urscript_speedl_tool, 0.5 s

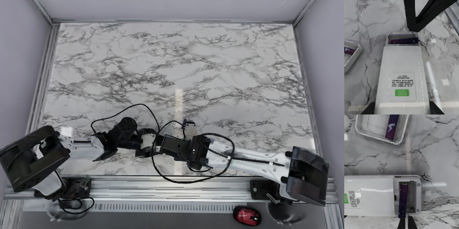R 53 816 117, -6 98 20, 100 7 -6, 4. L -47 850 141, 85 53 -4, -4 0 -100, 55. Camera 863, 0 95 30, 100 0 0

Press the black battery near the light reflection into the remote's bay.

speedl(in_tool([-0.010, 0.000, 0.011, 0.00, 0.00, 0.00]), a=5) # right
rq_move(245) # right
speedl(in_tool([0.000, 0.000, 0.000, 0.00, 0.00, 0.00]), a=5) # left
rq_move(122) # left
